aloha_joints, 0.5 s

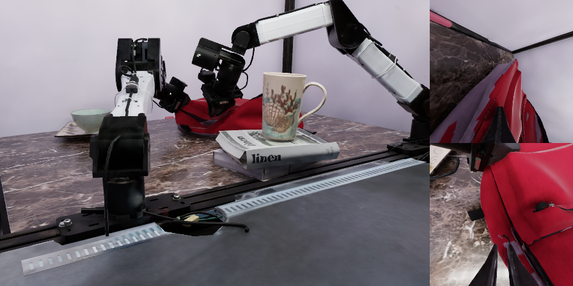R joints 60 140 126 -55 34 48, 379 12 80, 62 -5 -78, 1 -100 8, 17. L joints -27 161 142 -8 39 -51, 581 -12 86, 33 -87 -35, -21 -43 88, 0. Camera -552 563 269, 83 -49 -25, -51 -86 -1
[-0.476, 2.811, 2.479, -0.136, 0.681, -0.899, 0.00, 1.050, 2.450, 2.192, -0.951, 0.593, 0.845, 0.19]

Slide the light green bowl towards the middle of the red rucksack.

[-0.478, 2.816, 2.477, -0.138, 0.671, -0.896, 0.00, 1.028, 2.498, 2.214, -0.962, 0.591, 0.829, 0.18]
